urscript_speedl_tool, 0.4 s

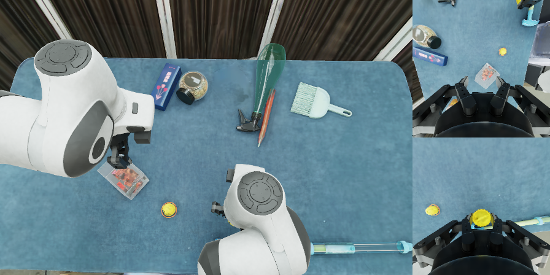R 83 754 78, 0 100 0, 99 0 -16, 45. L -179 623 223, 0 100 -1, 1 -1 -100, 70. Camera 844, 1 93 36, 100 -1 0

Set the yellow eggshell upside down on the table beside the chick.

speedl(in_tool([0.036, -0.008, -0.061, 0.18, -0.02, -0.01]), a=5) # right
rq_move(241) # right
speedl(in_tool([0.040, -0.001, 0.001, 0.01, 0.18, 0.00]), a=5) # left
rq_move(45) # left
